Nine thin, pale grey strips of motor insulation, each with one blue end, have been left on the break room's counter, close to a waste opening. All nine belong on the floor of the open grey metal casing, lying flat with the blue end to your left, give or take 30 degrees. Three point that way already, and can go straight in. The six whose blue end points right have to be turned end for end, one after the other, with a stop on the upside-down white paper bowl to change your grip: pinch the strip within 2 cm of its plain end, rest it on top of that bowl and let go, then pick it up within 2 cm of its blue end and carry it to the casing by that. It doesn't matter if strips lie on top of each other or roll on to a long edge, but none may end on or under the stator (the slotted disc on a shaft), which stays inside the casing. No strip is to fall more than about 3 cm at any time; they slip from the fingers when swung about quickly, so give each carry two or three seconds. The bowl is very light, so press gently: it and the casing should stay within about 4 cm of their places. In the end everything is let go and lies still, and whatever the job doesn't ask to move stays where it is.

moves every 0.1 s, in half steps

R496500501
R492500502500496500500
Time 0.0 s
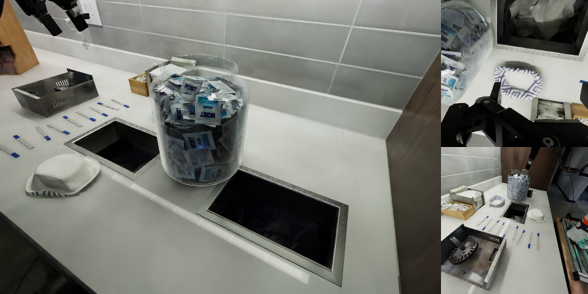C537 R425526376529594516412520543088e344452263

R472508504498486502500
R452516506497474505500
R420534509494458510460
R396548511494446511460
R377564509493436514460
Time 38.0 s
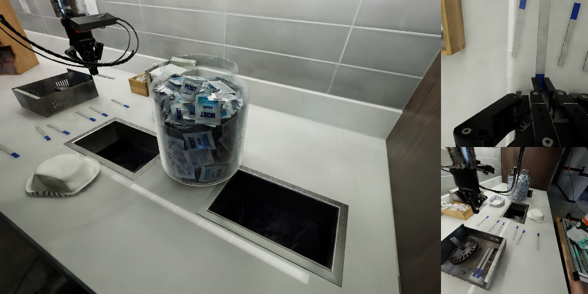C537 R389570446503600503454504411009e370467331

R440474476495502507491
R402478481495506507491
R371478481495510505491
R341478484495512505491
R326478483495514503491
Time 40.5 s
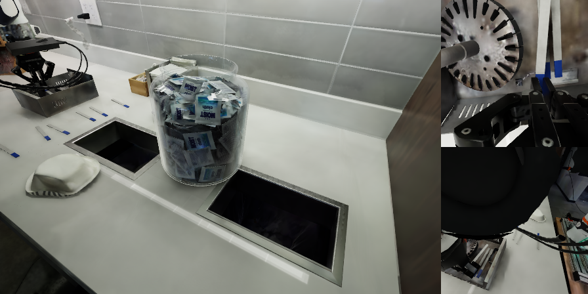C537 R335588448500600501440501420009e357474340

R499494486
R500500490
R501504494
R500504498
hold
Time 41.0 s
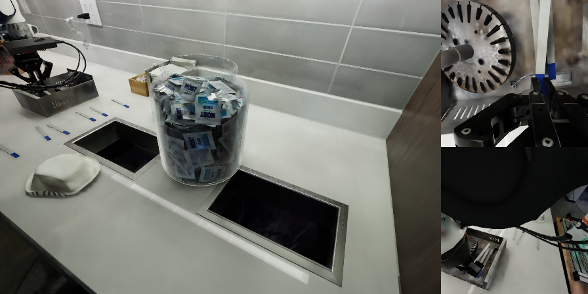C537 R335587446500600501440501420009e357472339

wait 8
R499504504
R499506504
R499518504
R499528504
R499540504
R497546505
R495546507
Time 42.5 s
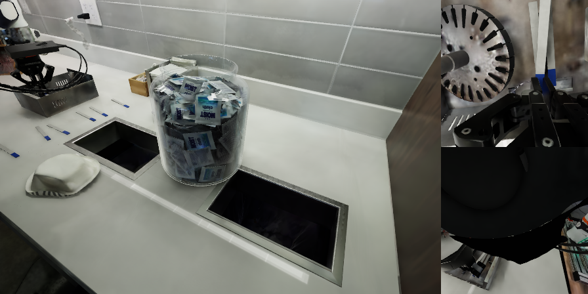C537 R336591445500600499439499420009e357474340

R496544511
R497534513
R499524513
R499514513
R499510513
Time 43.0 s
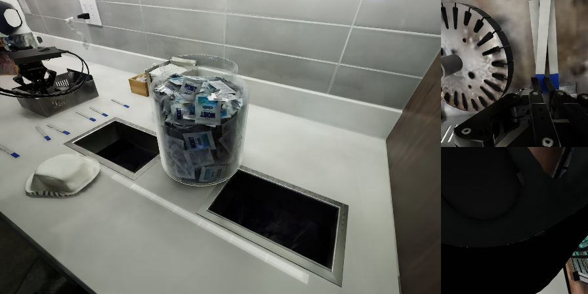C537 R336595445500600498439499420009e357475342

R499508513
R499508513
R498510511504500499514
R499510506504500499509
R501506504502500500509
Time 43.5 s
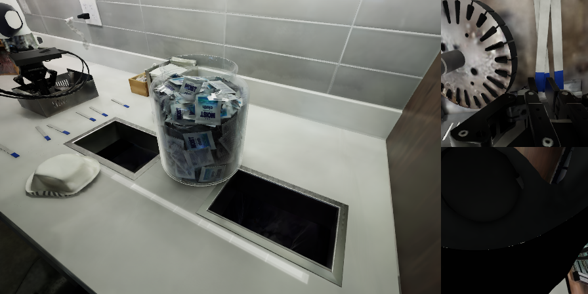C537 R335596447500600501439500420017e357476342

hold
R502480500
R502458500
R502418498
R501380494
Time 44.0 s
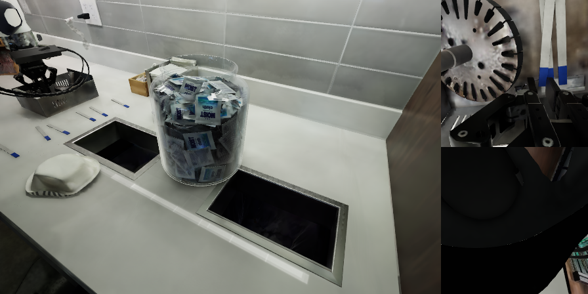C537 R335592449500600503439502421018e357475341

R501362487
R500358482
R509390477494498501500
R522426477493498504500
R559462479491498506500
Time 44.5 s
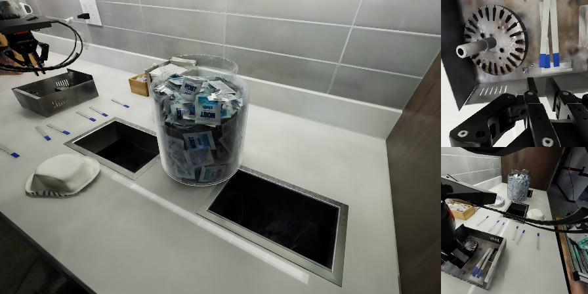C537 R338573450503600505439506421018e357468335

R591484484491498506500
R628490488492496508511
R651492489492496508511
R662490491492494508508
R662490493492494508500
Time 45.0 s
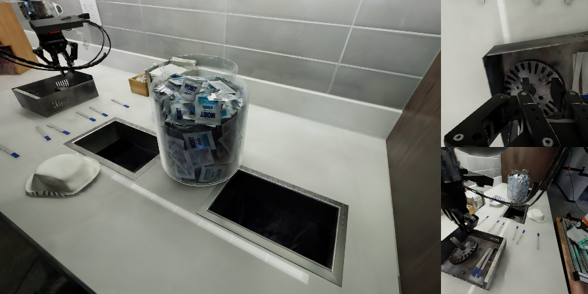C537 R366572450504600503438505421029e364468334

R653488499493494508500
R644492503494494510500
R618496505494494510500
R596498508494492511500
R555500506494492511500
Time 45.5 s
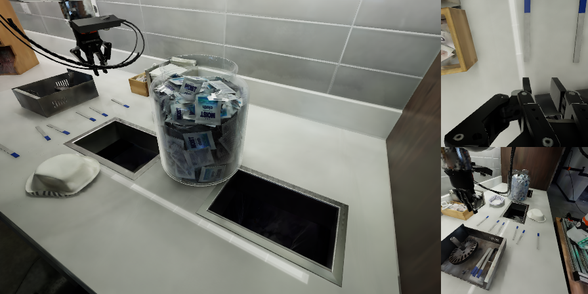C537 R395572450504600503439505421028e372471335

R526502507494494511500
R501518504494494510500
R490532502494494510500
R488550501496494509500
R488562503498496509500
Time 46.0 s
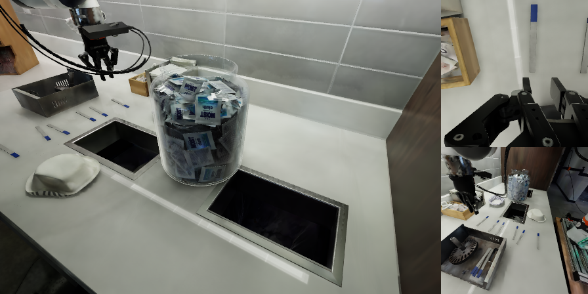C537 R398577450503600500439502421028e374474338

R491556504500496508500
R491548504500496508500
R492528502499496506500
R494512501501496506500
R495500503501496506500
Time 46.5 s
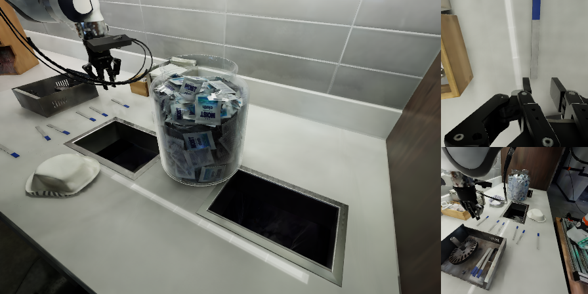C537 R397585451502600500439501421028e375477340

R495494503501496506500
R494494501501496506500
R494494501501496506500
R494494501501496506500
R496494501
R498494500
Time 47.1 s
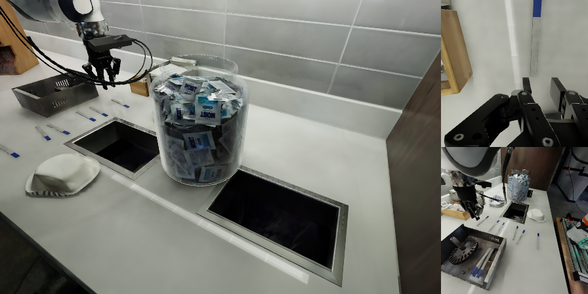C537 R396585451500600500441500419028e376477340

R500496500
hold
hold
R497498497
R497498497
R497498497
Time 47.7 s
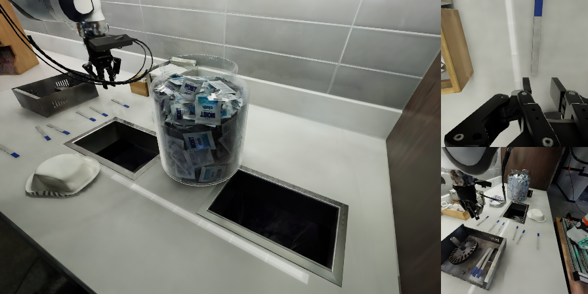C537 R396585451499600501441500419028e376477340

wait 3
R501504496
R501508496
R501528496
R501550496498502498500
R502566498
R502578502
R503568505
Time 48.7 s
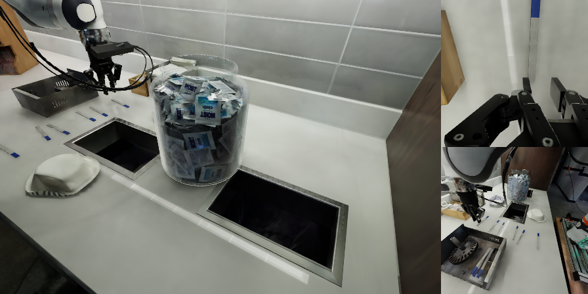C537 R396590450498600499441498419028e377479342

R506554507
R508538507
R508528507503502495500
R510522506503502495500
R510522506503502495500
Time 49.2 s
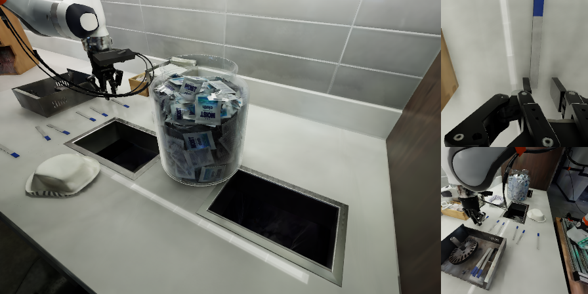C537 R396596450497600499441497419028e377481343

R510522506503502495500
R508520507503502495500
R507520505503502495500
R507518505503502495500
R507518505503502495500
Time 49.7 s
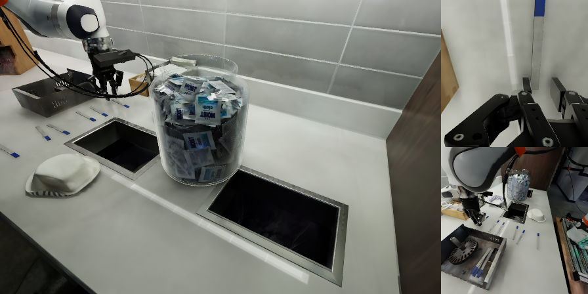C537 R396596450498600499441498419028e377481344

R507516505503502493500
R507514503
R506510501
R504506501
hold
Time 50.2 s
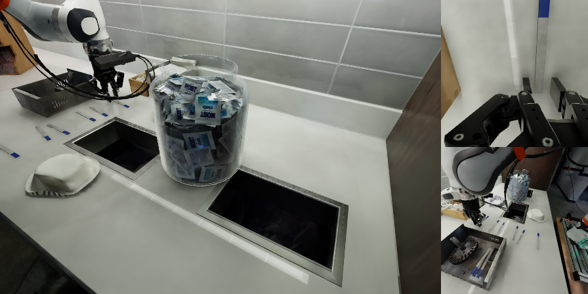C537 R396598451499600500440500420028e377482344

hold
hold
hold
R502502500
hold
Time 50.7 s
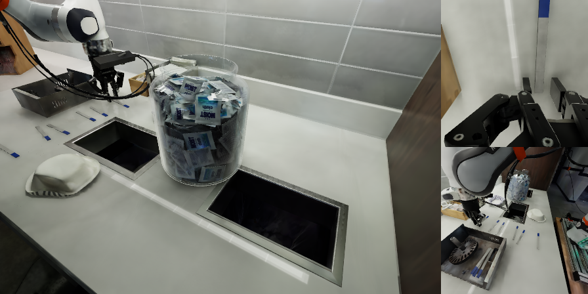C537 R396598451500600500440500420028e377482344

R502502500500500500472
R502500500500500500472
R502502500500500500474
R500502500500500500484
R500500498498498500491
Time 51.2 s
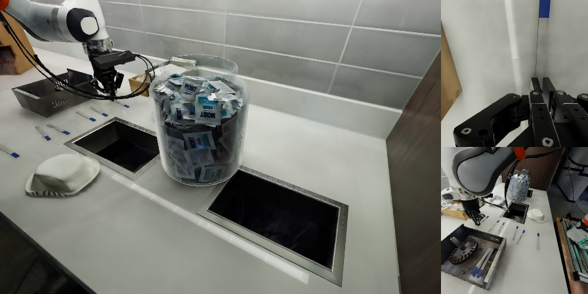C537 R397598451500600500440501420009e377481344

R500498498498498500491
R500482498498498500491
R500464498
R500434498498506502491
R500402498498512502491
R497382497498534502491
R494374493497554503491
R490394490497582505491
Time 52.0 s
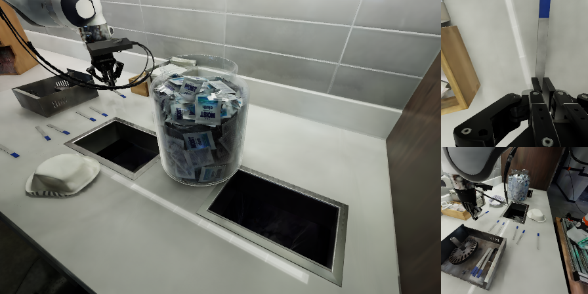C537 R399586452502600502426503432009e375478341

R485420489497602507491
R483448487497616507491
R481466488497622507491
R481474488498626509491
R481476488498626509491
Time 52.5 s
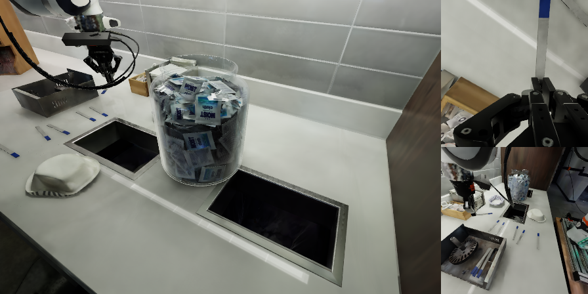C537 R399581452503600502400503500009e371475340

R483476487498628509491
R483476487498628509491
R483476479498628509491
R481476469498628509491
R484478434498628511491
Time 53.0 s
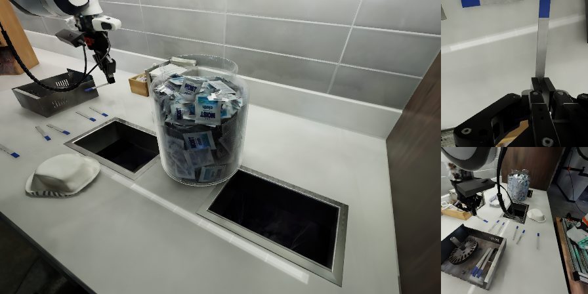C537 R399580452504600501433502574009e368474340

R484478399498628511491
R487476355500628510491
R486472325502628510491
R483472299504626509491
R478474286504624509491
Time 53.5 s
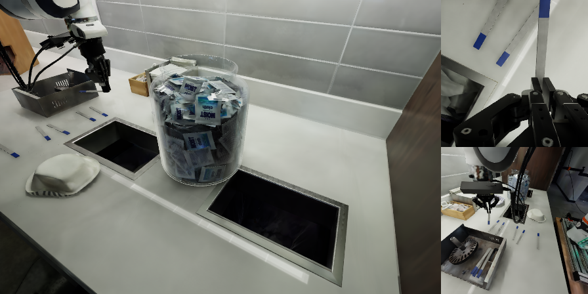C537 R403580429504600499509501600009e365464327

R474476280504608509491
R474478280504592507491
R477478282506562507491
R477480284505540505491
R478480286505522505491
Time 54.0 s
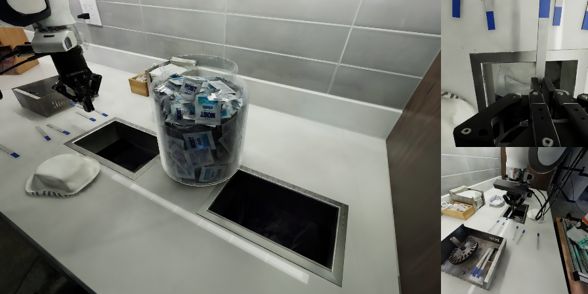C537 R405580393502600497554501584009e365452300

R480478289505510505491
R487478298507504505491
R490478306507502505491
R503484327509500504491
R515488345507498505491
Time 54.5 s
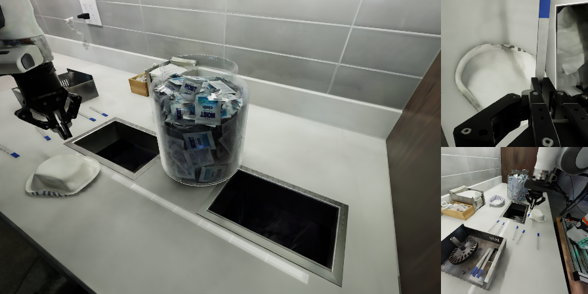C537 R407580358501600498559501581009e363450271

R525508382507496503491
R532524411505496503491
R524536443
R517540466
R510534481
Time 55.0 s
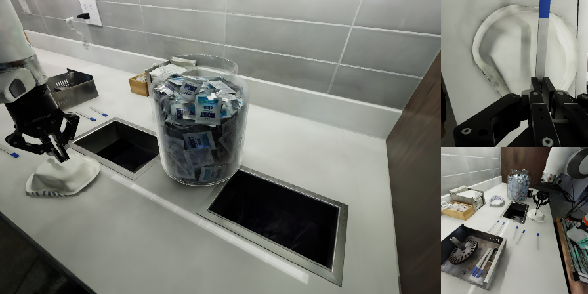C537 R412584345500600501559499581009e361451261

R508528488
R508518492496494501491
R507512492
R507506492
R507502494
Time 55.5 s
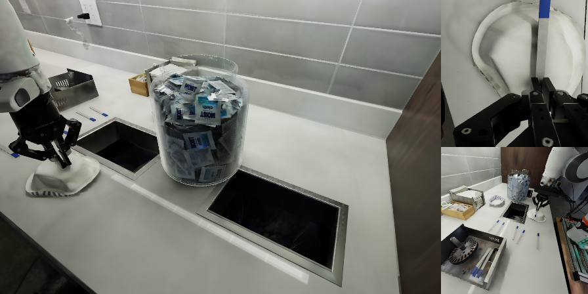C537 R412587344500600501558500581009e362451264

R507500494
R507500496
R507500496
R505500497
R504498499
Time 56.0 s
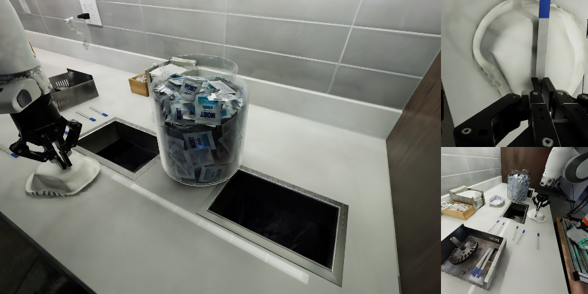C537 R413588344500600500557500582009e362451264

hold
hold
hold
hold
hold
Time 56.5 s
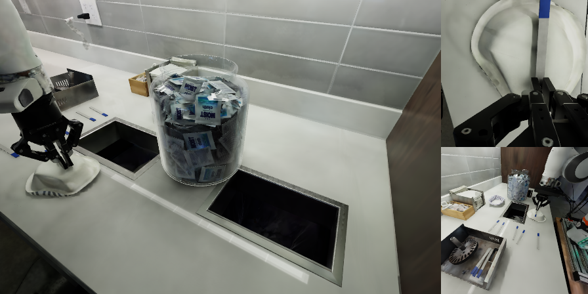C537 R413587344500600500557500582009e362451265

hold
hold
hold
hold
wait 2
R500502498
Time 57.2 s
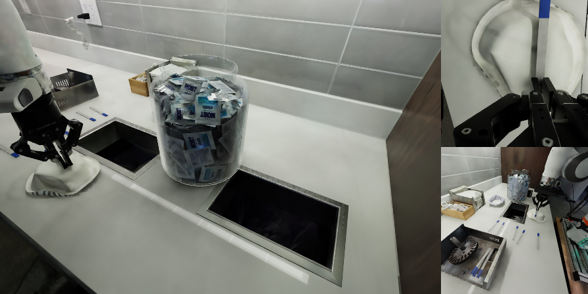C537 R413587344500600500557500582009e362450265

R500506498
R500506498
R500506500
R500504500502500500532
R502502502502500500532
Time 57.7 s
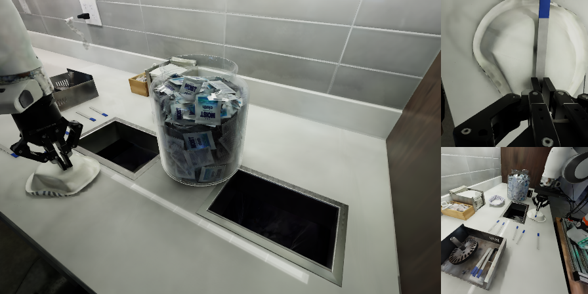C537 R413588343499600499557501582014e362450265

R502502502502500500531
R500502502502500500522
R497492505502500500513
R493484508502500500505
R476470520
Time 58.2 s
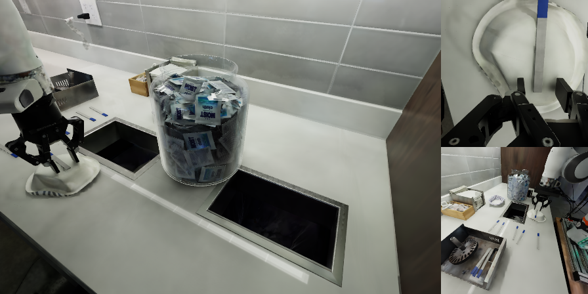C537 R413588344499600500557501582040e362450265

R456458532
R430460546
R412464556
R410474555
R416484547
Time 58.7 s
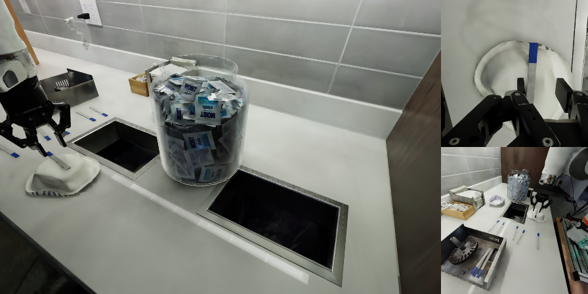C537 R401583353500600500555500583040e360451264

R441488529
R461492517500506500500
R479492507498506500500
R488494501498506500500
R490494500498506500500
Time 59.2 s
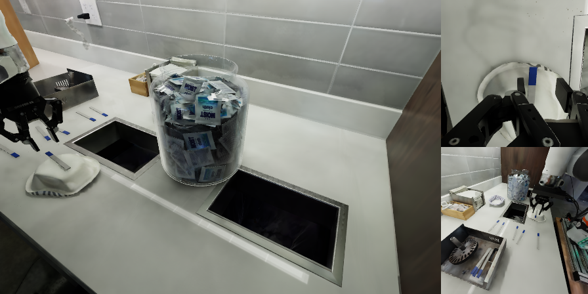C537 R396583356500600500555500583040e360450265

R492494500
R492494500
R492494500
R492494500
R494494501
R498496498
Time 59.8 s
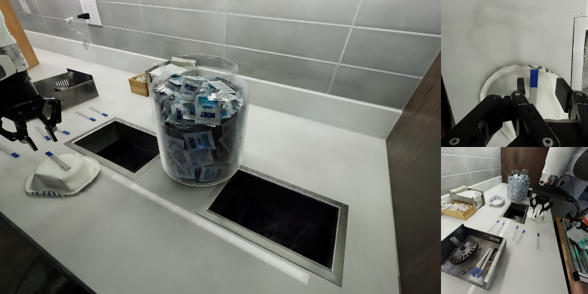C537 R395582357499600499557501582040e360450265

R500496498
hold
hold
hold
hold
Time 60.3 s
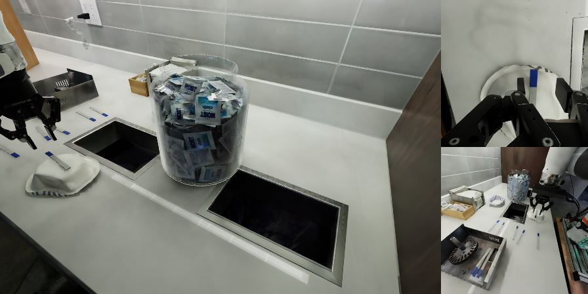C537 R395582357499600500557501582040e360451264

hold
R502502498
R502502498
R502502498
R499506496
R499510496
R497526497
R498540498
R500544502
R503548505
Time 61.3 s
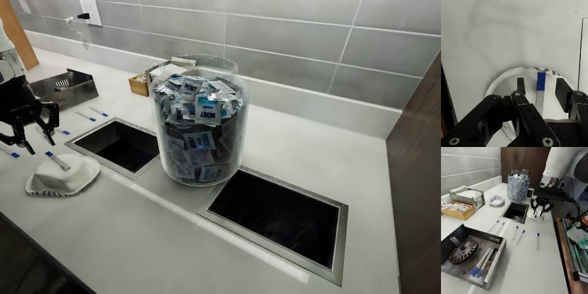C537 R393585355499600499557502582040e360450265

R506540509
R508532510
R508524510
R506518511
R507514513
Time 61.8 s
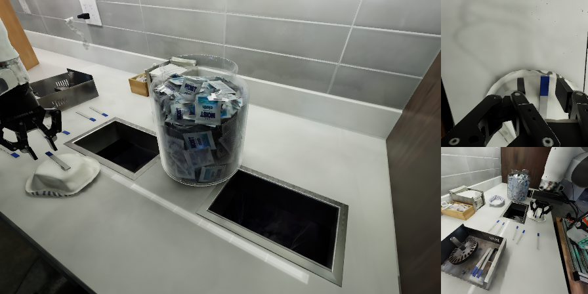C537 R393588355499600498557502582040e361450269

R507512513
R507512513
R506512511
R506512509503498497460
R503510505502498498460
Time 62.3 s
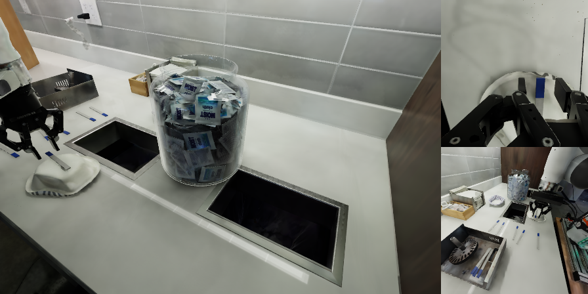C537 R394589356499600500558501582038e361450270

R502506502500498500462
R500502500500498500472
R500496500500498500481
R500492502502498500490
R500474502500498500491
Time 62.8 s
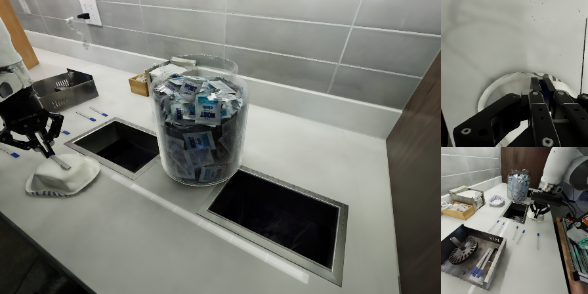C537 R394590356500600500557500582009e362449271

R500456502500500500491
R492426512500500500491
R482402518
R461396545
R439402569
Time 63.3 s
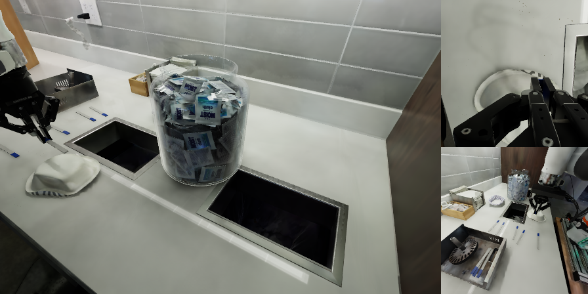C537 R393579361501600501556498583009e360450267

R417428596495504505491
R404454613493506506491
R398478625489506506491
R400494632487508507491
R401502638485508507491
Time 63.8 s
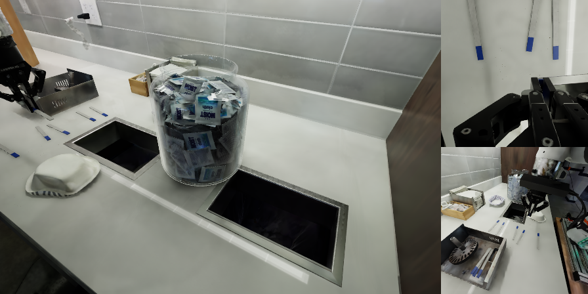C537 R377571382500600503556497583009e360449277

R402504642485508507491
R401504645485508507491
R399502645487508507491
R396500643487506507491
R394498644487506507491
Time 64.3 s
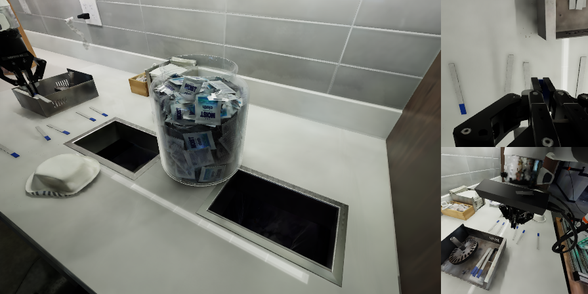C537 R360573407499600500557500582009e358451301

R394496644487508507491
R393496646488508509491
R394494644490508508491
R396494642490508508491
R408494622490506508491
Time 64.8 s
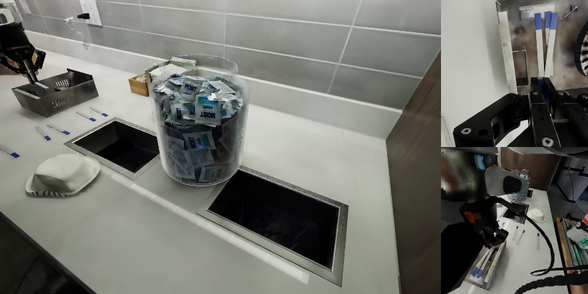C537 R343573432498600498558503581009e354460323

R419492606490506508491
R441500574490506508491
R456506551491506506491
R469526527491506506491
R476540511493506506491
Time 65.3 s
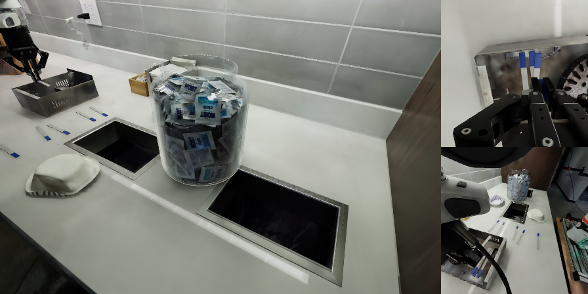C537 R336579444498600495559505581009e352469335

R480550504493504508491
R481552506497504507491
R481536508499504506491
R481520508499504506491
R483500506499504506491
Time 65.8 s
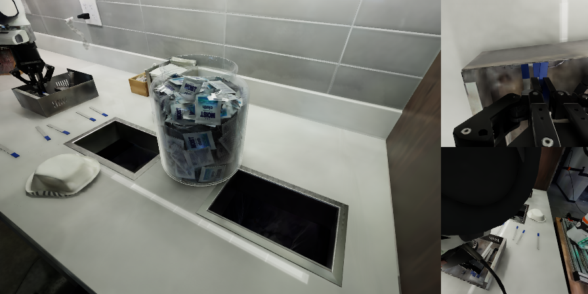C537 R336589444498600493559507580009e351473340

R483486506499504506491
R483480508501504506491
R483480508501504506491
R483480508501504506491
R483480506501504506491
R482482504499504506491
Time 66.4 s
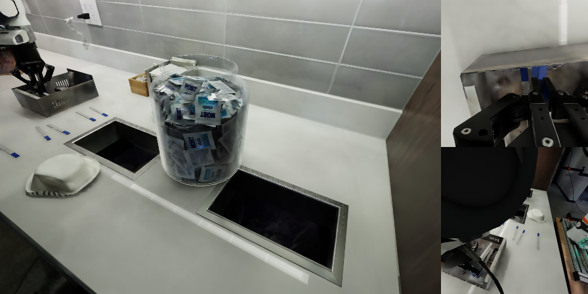C537 R335589445497600494560507580009e351474340

R488486501499504506491
R493490497
R499494494
R502496491
R502496491
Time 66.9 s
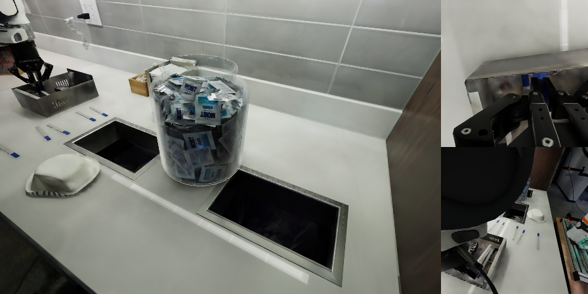C537 R333588445495600494561508579009e351474340

R502496491
R503496493
R501498496
hold
hold
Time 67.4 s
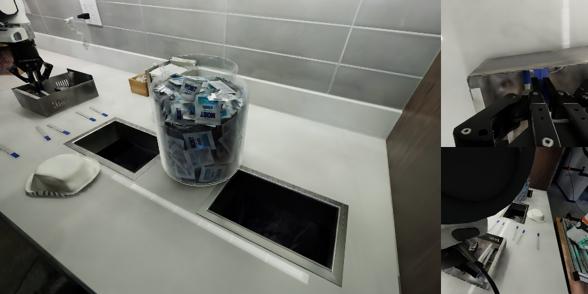C537 R334588445495600493561509579009e352474340

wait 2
R500504498
R500506498
R500516498
R500526498
R500536500
R500542502
R500544508
R499544513
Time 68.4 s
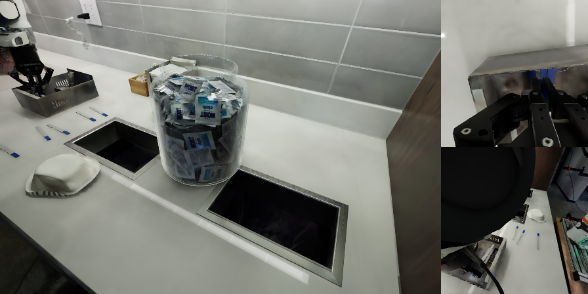C537 R334591442495599491561510579009e352474341

R499536515
R500528516
R500520516506500501491
R500516516506500501491
R500514516506500501491
